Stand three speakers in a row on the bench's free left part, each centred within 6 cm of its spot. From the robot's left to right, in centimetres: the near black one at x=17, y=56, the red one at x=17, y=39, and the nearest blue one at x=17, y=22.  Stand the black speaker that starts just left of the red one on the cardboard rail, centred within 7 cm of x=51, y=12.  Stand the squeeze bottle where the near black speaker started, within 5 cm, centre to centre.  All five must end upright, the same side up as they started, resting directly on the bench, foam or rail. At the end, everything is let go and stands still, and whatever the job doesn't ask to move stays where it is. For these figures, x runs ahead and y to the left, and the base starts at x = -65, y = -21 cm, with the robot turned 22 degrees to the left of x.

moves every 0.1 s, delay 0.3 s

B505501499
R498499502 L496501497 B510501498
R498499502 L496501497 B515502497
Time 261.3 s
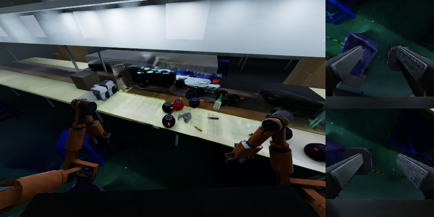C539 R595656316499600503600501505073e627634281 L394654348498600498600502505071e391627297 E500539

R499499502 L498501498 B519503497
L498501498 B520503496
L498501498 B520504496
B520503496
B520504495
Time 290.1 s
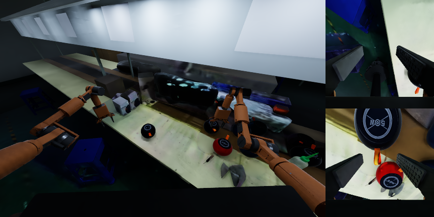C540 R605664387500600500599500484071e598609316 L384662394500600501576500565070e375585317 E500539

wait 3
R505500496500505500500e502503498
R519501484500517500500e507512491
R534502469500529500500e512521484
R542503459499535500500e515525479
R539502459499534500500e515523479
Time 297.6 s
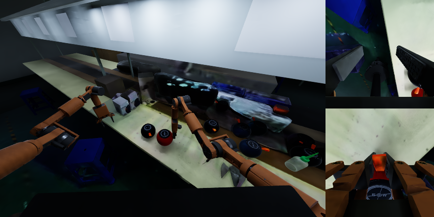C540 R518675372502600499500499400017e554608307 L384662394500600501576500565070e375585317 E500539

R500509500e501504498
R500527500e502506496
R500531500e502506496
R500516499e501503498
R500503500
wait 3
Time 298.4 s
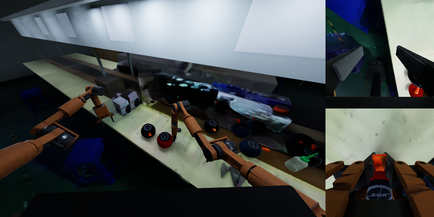C540 R518684371502600499500499400017e554609306 L384662394500600501576500565070e375585317 E500539

R500500500500500500540
R500499500500500500540
R500499500500500500540
R500500500500500500533
R501500500500500500519
R500500500500500500511
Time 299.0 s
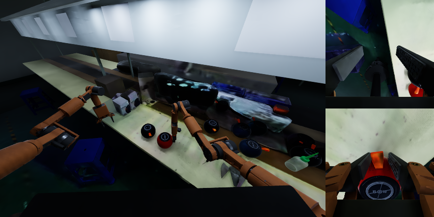C540 R518684372502600499500499400054e554609306 L384662394500600501576500565070e375585317 E500539

hold
hold
hold
R500484500e499496502
R500454500e498489507
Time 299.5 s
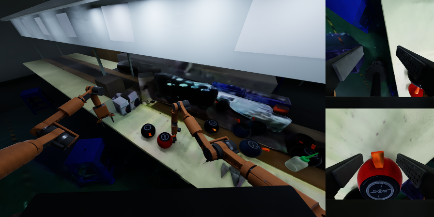C540 R518684372502600499500499400071e554609306 L384662394500600501576500565070e375585317 E500539

R500447500e498487508
R500472500e499493504
R500494500
hold
hold
hold
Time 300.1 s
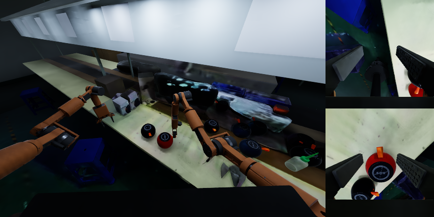C540 R518668373501600500500500400071e554606308 L384662394500600501576500565070e375585317 E500539

hold
R504500501e503501501
R516501506500502500500e511503504
R532502513500504501500e523505508
R549503518500506502500e536507511
R565503521500507501500e547509512
R579502521501508501500e557509511
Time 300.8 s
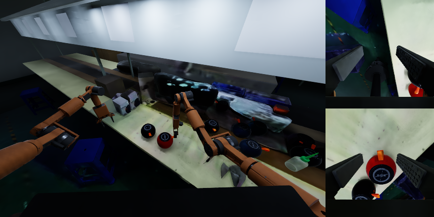C540 R522668374500600500498500400071e558606310 L384662394500600501576500565070e375585317 E500539

R590500519501509501500e566509508
R600498515501509501500e574507505
R607496507501508501500e579505498
R613493498502508500500e584503491
R614490489501508500500e585500483
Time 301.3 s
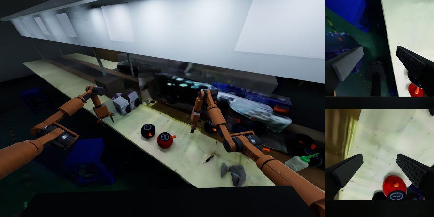C540 R560669385498600501484500401071e585610315 L384662394500600501576500565070e375585317 E500539

R614487479501507499500e584495476
R609484470501507499500e582492469
R603483461500506499500e577489463
R594482456499505499500e570486459
R584481452499504498500e562484456
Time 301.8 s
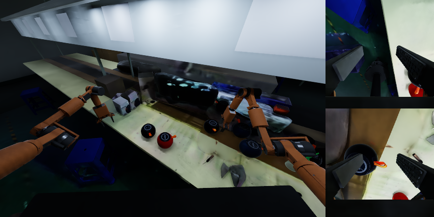C540 R622663380497600504470503405071e631609307 L384662394500600501576500565070e375585317 E500539

R573481450499504498500e554483455
R562483451498503499500e545484457
R550484455498503499500e535484462
R538486462499503499500e527487467
R526490471e519490475
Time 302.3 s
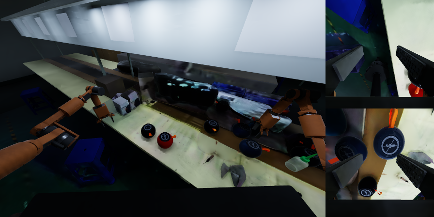C540 R664653357500600502464502407071e662603287 L384662394500600501576500565070e375585317 E500539

R515495483e510494486
R506498494e504497496
hold
hold
hold
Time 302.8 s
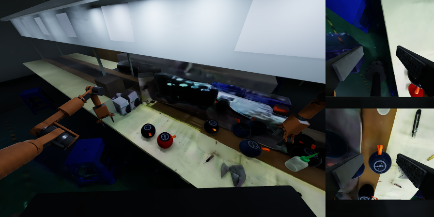C540 R676649345501600501461501408071e672598275 L384662394500600501576500565070e375585317 E500539

hold
R499509502e498503501
R498534505e495511498
R497561506499499500500e491520494
R497575502e489525491
R497572497e490524489
R498550494e493516491
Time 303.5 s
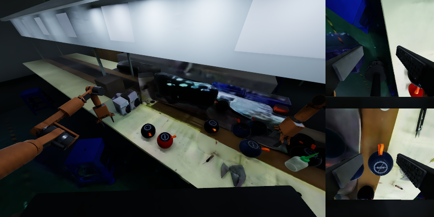C540 R676658347501600501462501407071e671601274 L384662394500600501576500565070e375585317 E500539

R499521496e497506496
R500504499
hold
hold
hold
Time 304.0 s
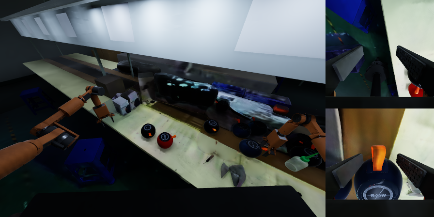C540 R675683345501600499463500407071e668610270 L384662394500600501576500565070e375585317 E500539

R500499500500500500460
R500500500500500500460
R500500500500500500460
R500500500500500500460
R500500500500500500476
R500500500500500500482
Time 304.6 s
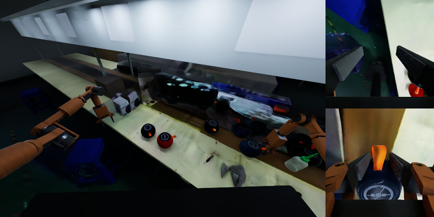C540 R675683346501600500463500407025e668609270 L384662394500600501576500565070e375585317 E500539

R500499500500500500482
R500499500500500500482
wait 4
R500490501e502496502
R501470500e506490503
R501465499e506489503
R501481500e504494501
R500496500
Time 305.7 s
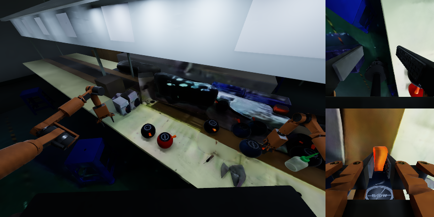C540 R675679345501600499463499407020e668609270 L384662394500600501576500565070e375585317 E500539

hold
hold
hold
R490501504500499500490e497502505
R462506514499495502490e487508517
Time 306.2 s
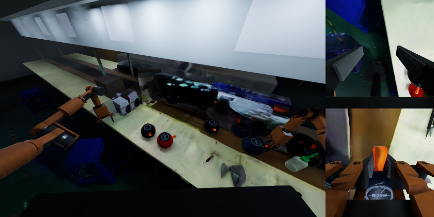C540 R675674345501600499463499407020e668607272 L384662394500600501576500565070e375585317 E500539

R425511526498490503490e473515533
R391511533497485504490e458520547
R367506533497481503490e445520554
R353498526499479502490e434517556
R350489516500478501490e427512553
R357482505502478500490e424506548
